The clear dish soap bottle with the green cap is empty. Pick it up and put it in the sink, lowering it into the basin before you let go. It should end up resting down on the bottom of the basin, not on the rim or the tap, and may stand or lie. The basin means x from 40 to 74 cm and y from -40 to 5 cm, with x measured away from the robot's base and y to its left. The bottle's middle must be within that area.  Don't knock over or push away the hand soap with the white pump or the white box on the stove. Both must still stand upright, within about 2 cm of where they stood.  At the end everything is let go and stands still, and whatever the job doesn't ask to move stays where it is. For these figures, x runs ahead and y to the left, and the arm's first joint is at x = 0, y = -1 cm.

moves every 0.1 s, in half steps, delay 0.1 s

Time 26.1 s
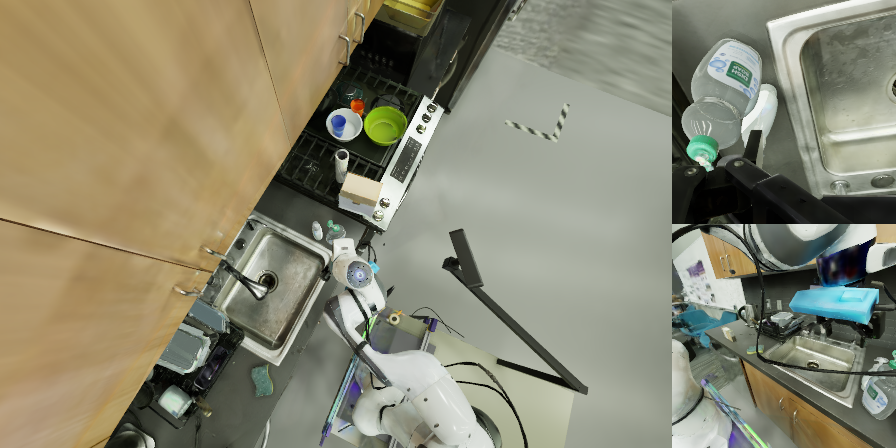C574 R495767294477594524433503426089e566689174

R513496584
R513498590
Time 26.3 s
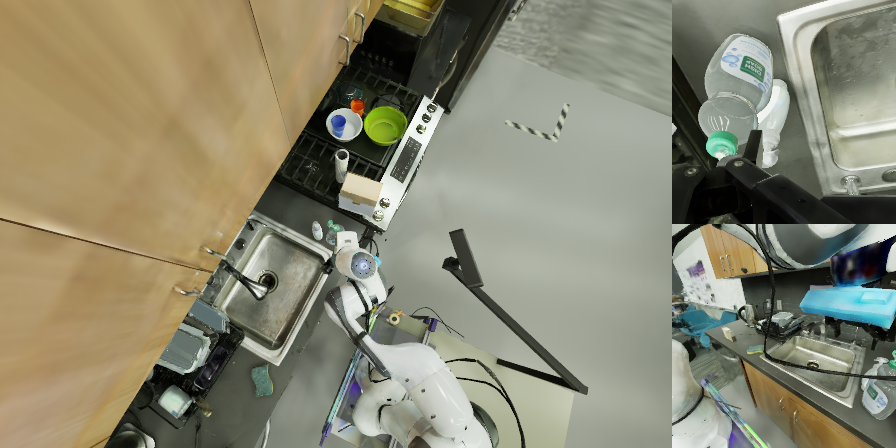C574 R498767300477594523431501428089e564688177

R513498592500502502500
R514498596499502504500
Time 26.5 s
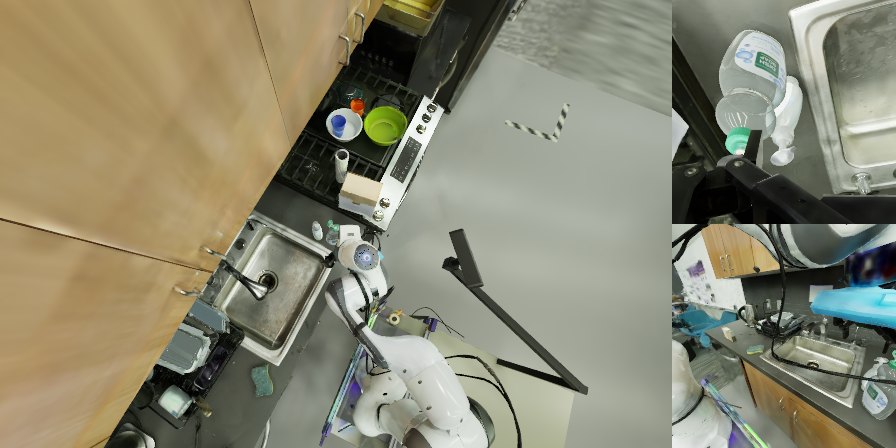C574 R499767305476594523430500428089e561687181

R511496580
R511498573
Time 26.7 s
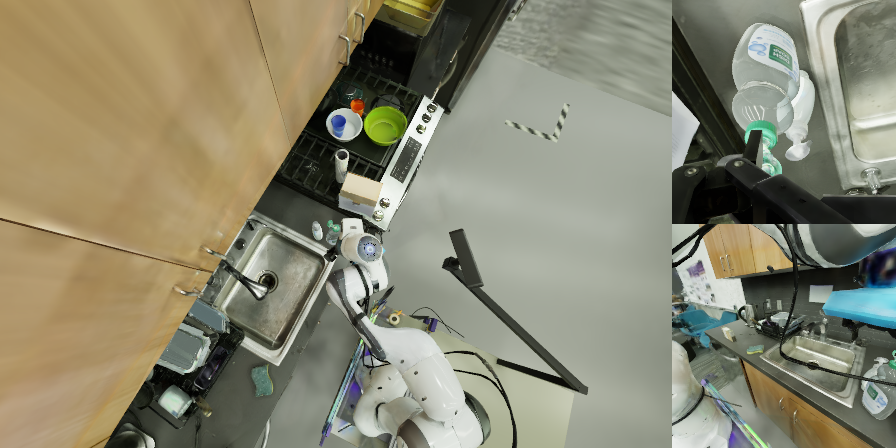C574 R501768310475594523429499429089e558686184

R506496566
R505496562
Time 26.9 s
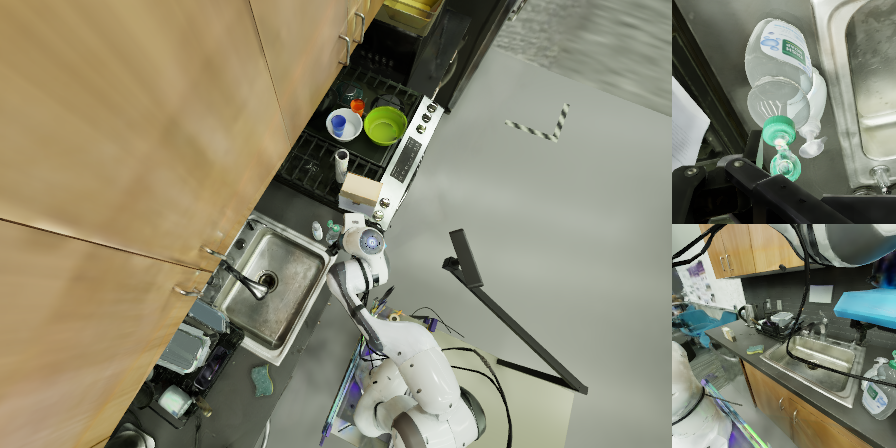C574 R501768314475594523429499429089e556686187

R505496558
R504496552
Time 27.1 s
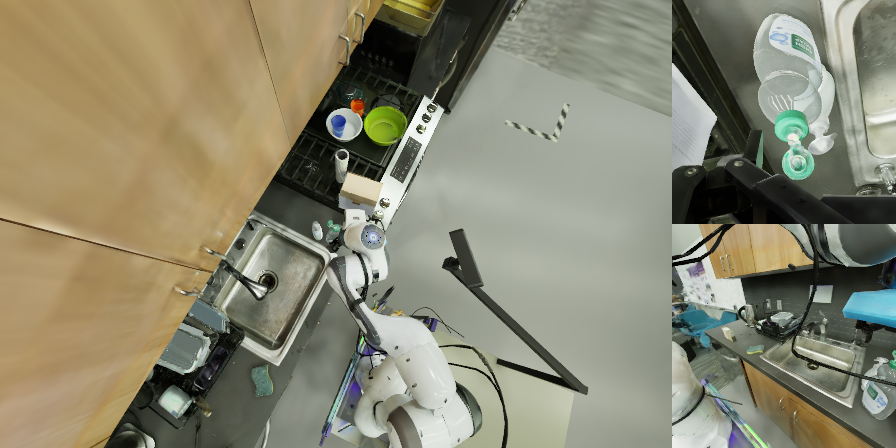C574 R502768317475594523429498429089e554686189

R504496545
R503496539
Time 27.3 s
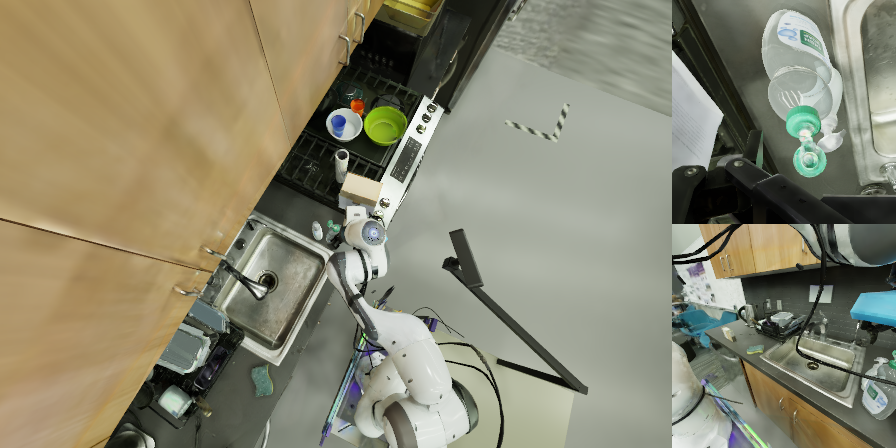C574 R503769319475594523429499429089e552686191

R501494537
R502494535
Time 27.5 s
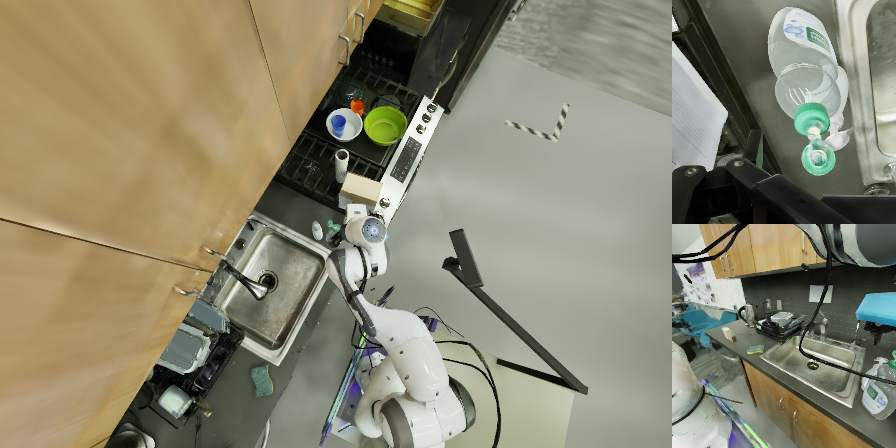C574 R503769321475594523429499429089e550686192

R502494535
R501494529
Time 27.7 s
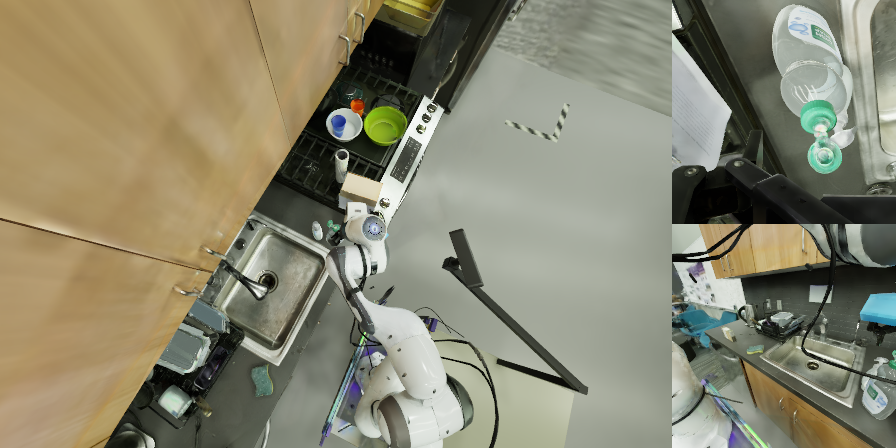C574 R504769322475594523429499429089e549686193

R500494522
R499492518
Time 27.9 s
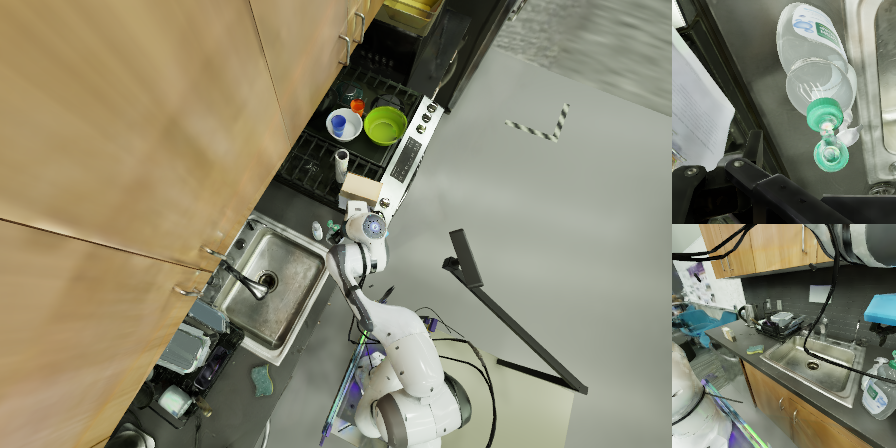C574 R504769323476594523429499429089e548686194

R497492514
R497492514
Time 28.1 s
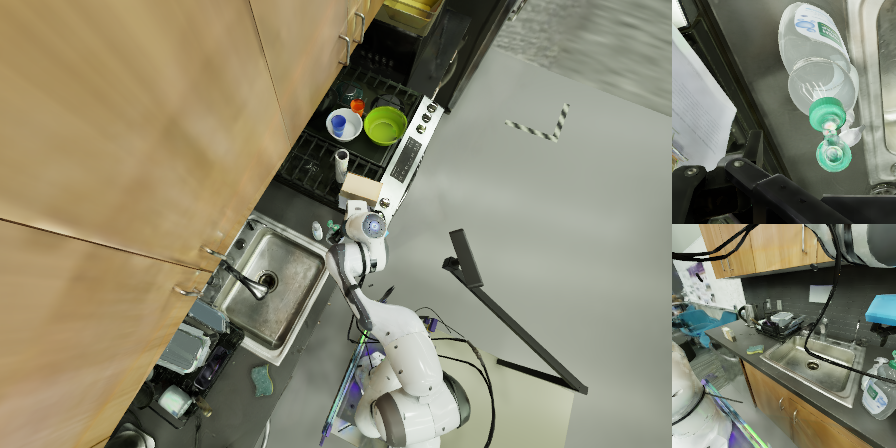C574 R504769324476594523429499429089e548686194

R498492512
R498492512
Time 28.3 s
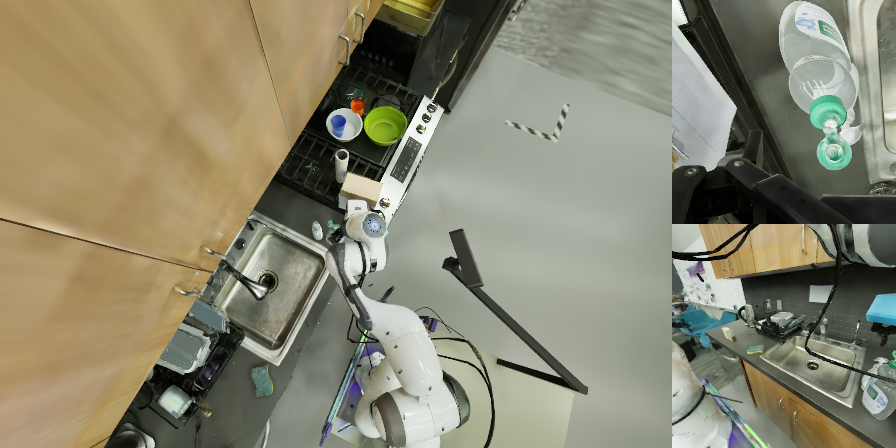C574 R504769324475594524430499429089e548686194

R499496506
hold
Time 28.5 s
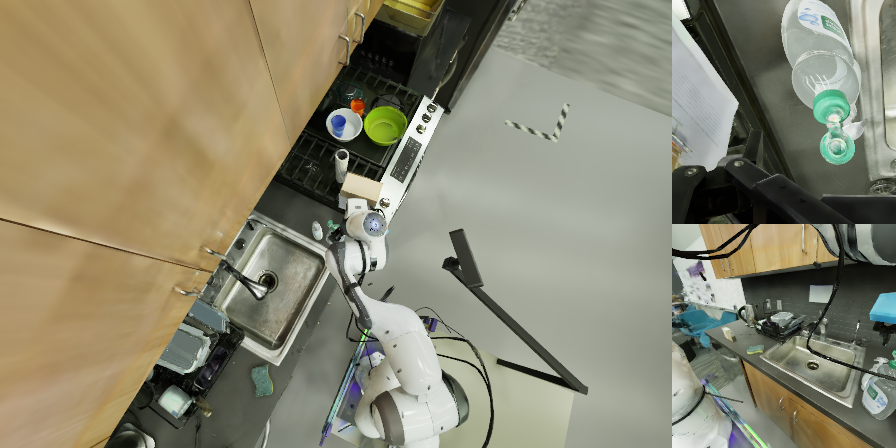C574 R503768325475594524430500429089e547686195

hold
hold
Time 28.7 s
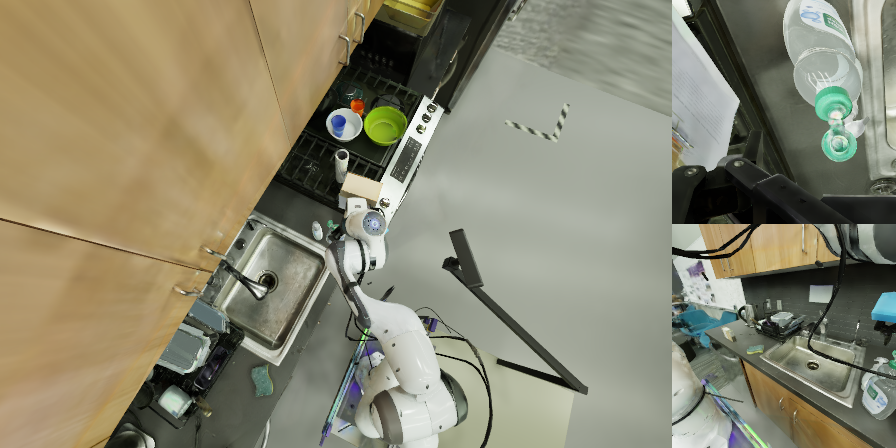C574 R503768326475594524430500428089e547686195

hold
hold
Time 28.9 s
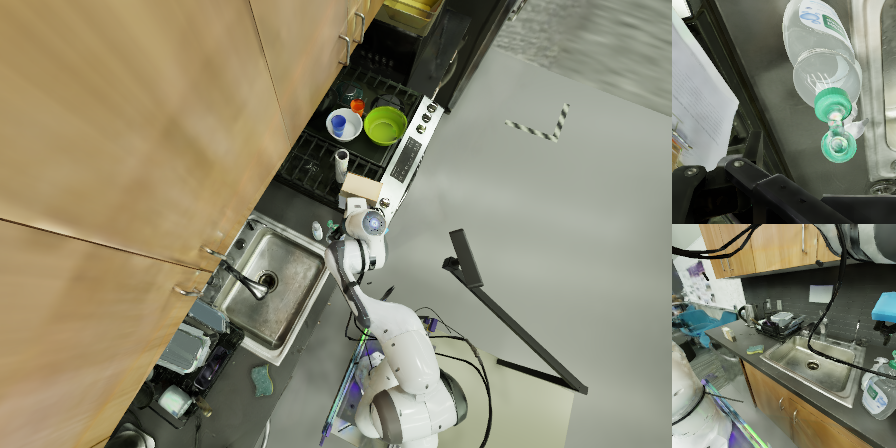C574 R503768325475594523430500428089e546686195

hold
hold
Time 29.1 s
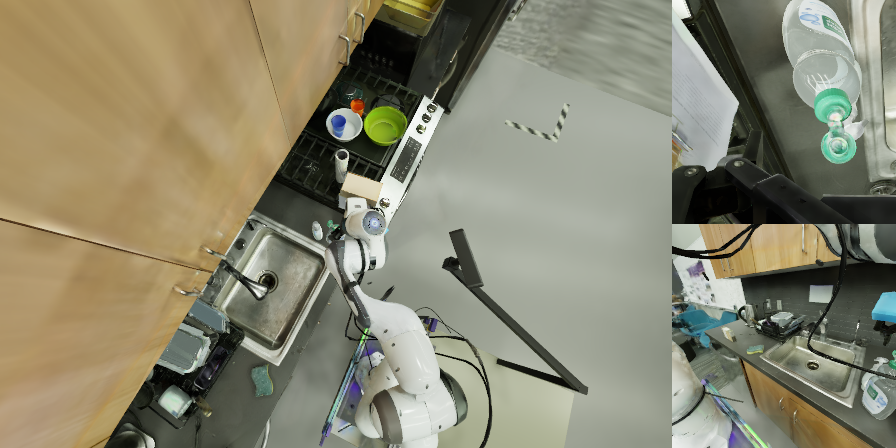C574 R503768325475594523430499428089e546686195

R494516501
R487534502
R485548503
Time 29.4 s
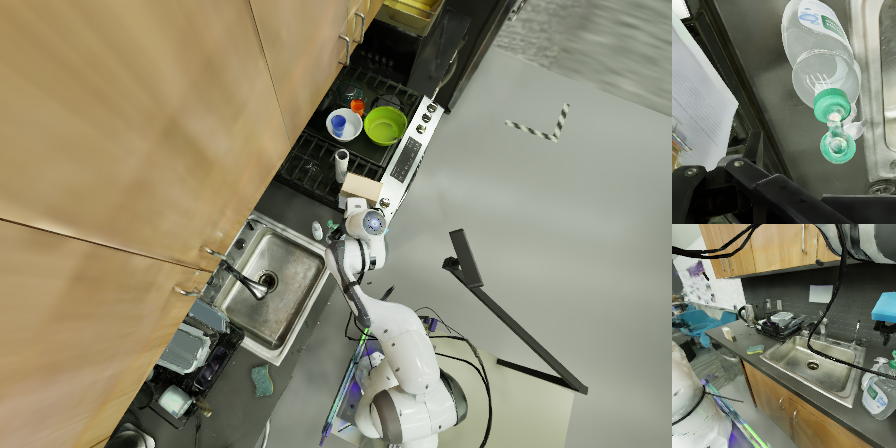C574 R503769325475594523430499428089e546686196

R485556505
R486554508
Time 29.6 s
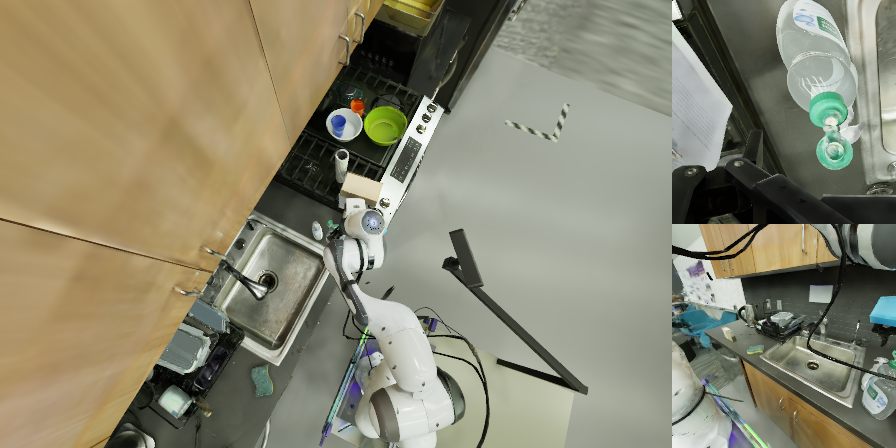C574 R502772325475594521431498428089e544686197

R488548508
R493536507
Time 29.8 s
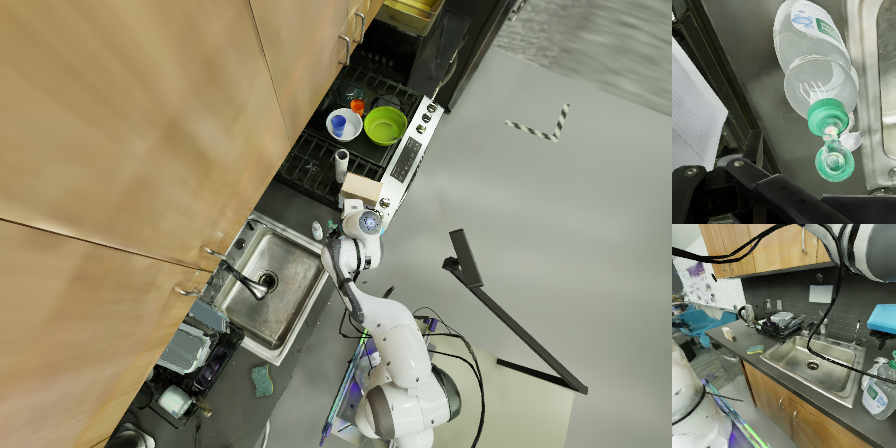C574 R501776325475595521431498428089e542686198

R495530505
R495526503
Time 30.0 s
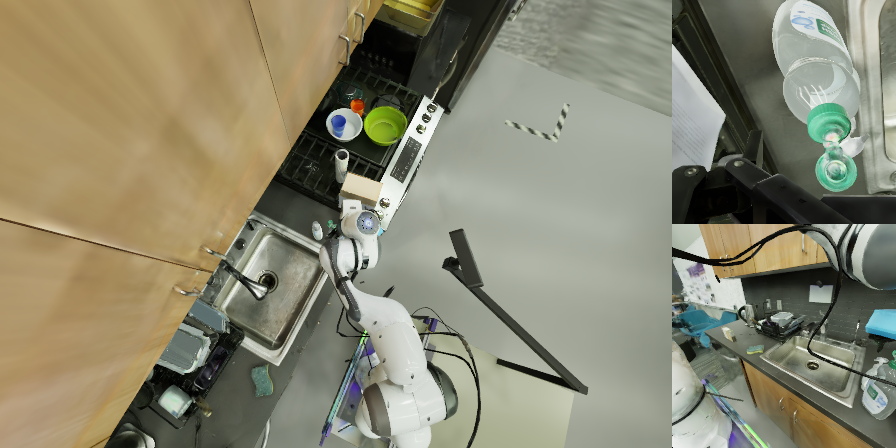C574 R500777326476595521430498428089e541686199

R495526503
R495528503
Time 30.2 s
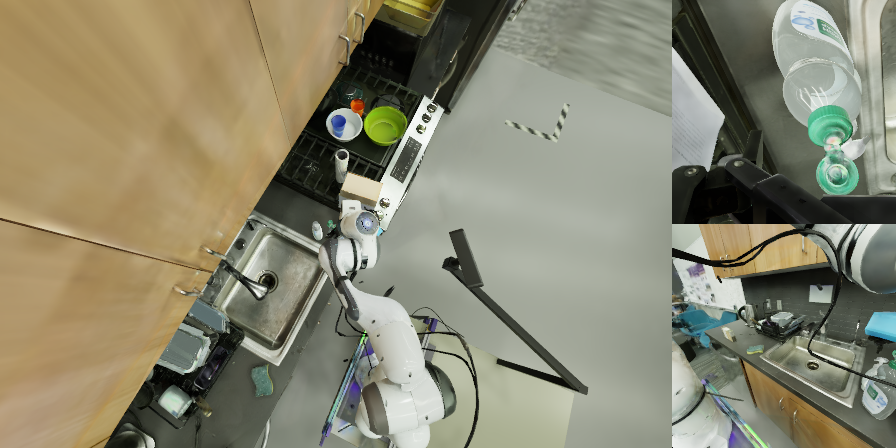C574 R500778326475595521431498428089e540686199

R495530503
R495524503
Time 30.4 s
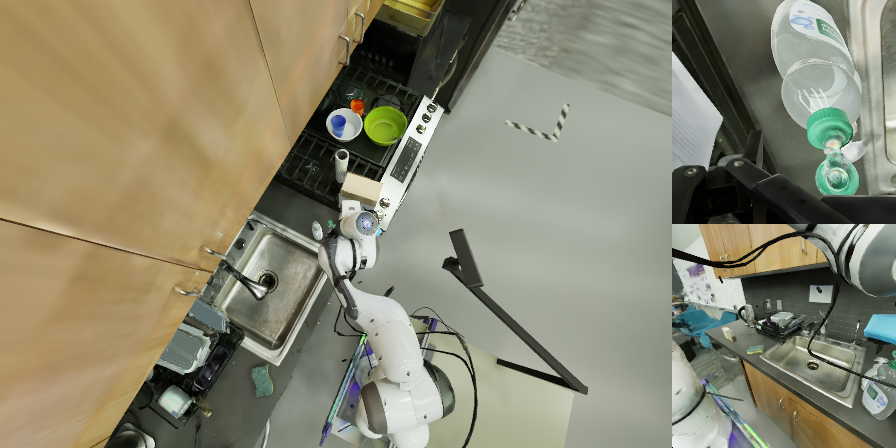C574 R499780326475595521431498428089e539686199

R498518502
R500514502
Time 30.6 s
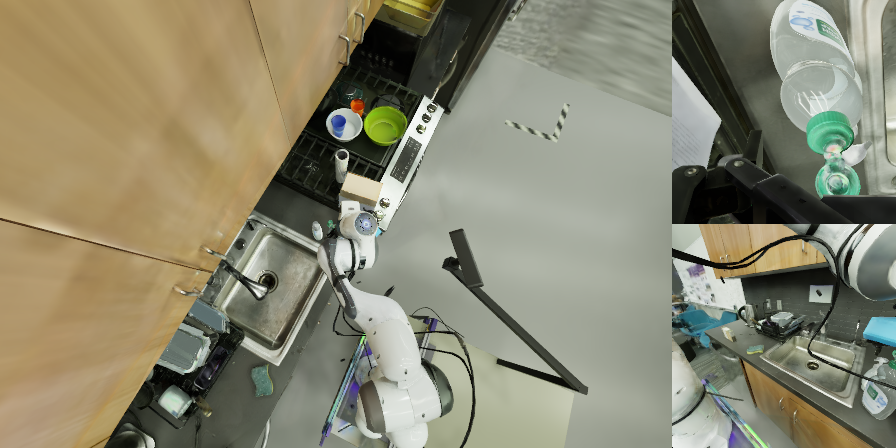C574 R499781326475595521431498428089e539686200

R502510502
R502510500
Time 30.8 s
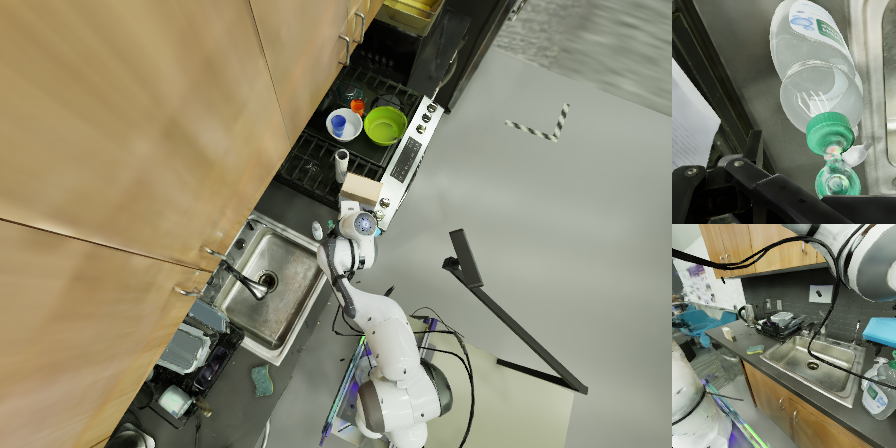C574 R499781326476595521431498428089e539686200

R502510500
R500510498
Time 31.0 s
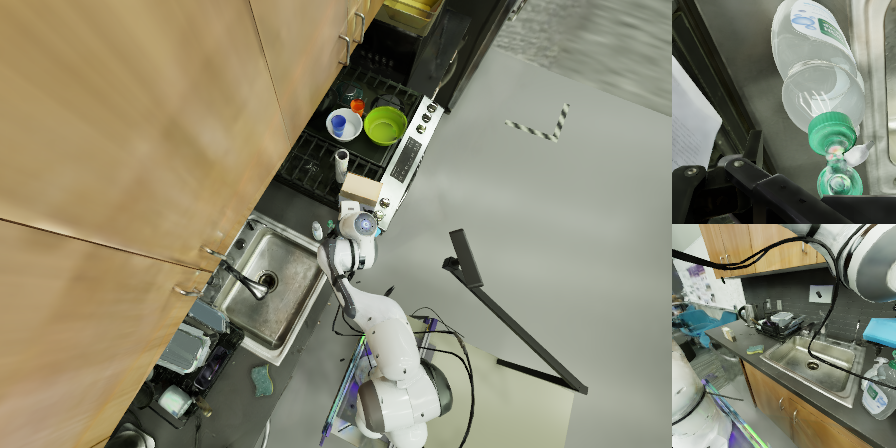C574 R499781327476594522430499428089e539686200

R498506498
hold
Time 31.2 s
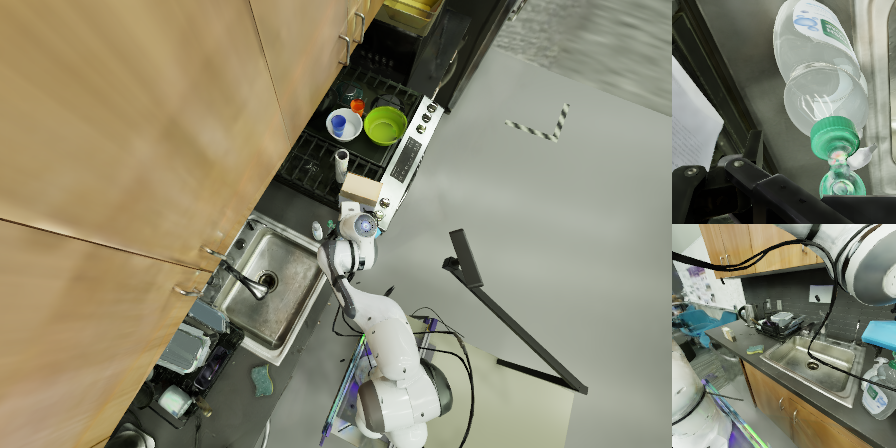C574 R499782327476594523430499429089e539686200

hold
R498496498
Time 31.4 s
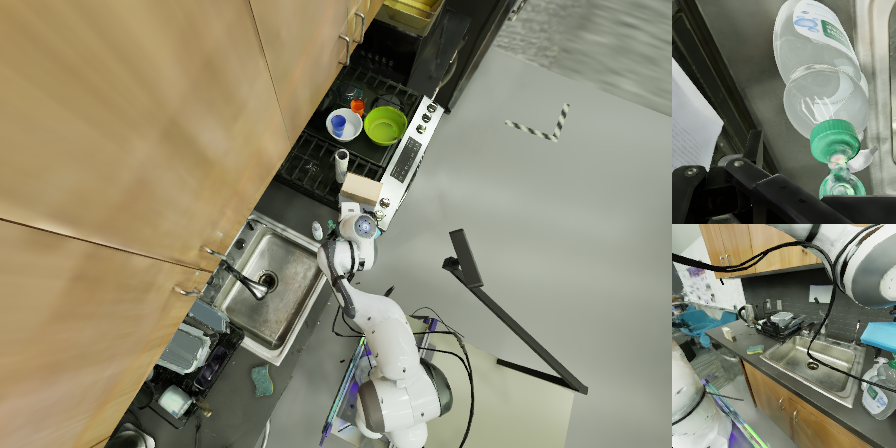C574 R499783327476594523430500429089e539686200

R498496498
R498496498
R498496498
R498496498
hold
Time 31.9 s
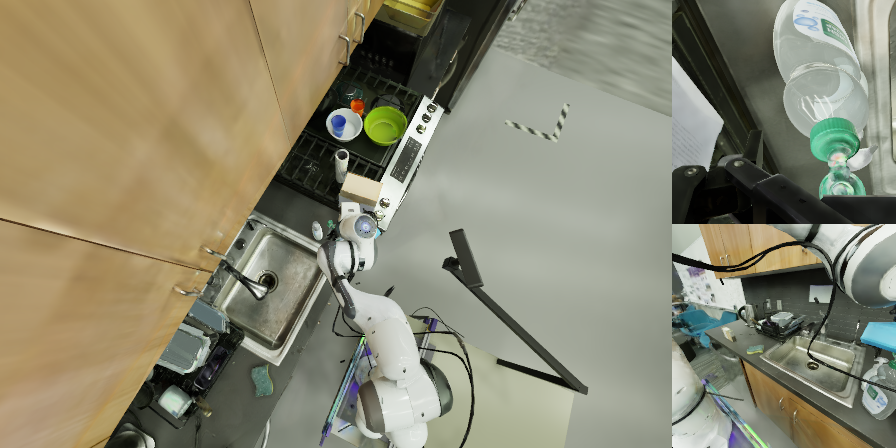C574 R499782327475594524430500429089e539686200

hold
hold
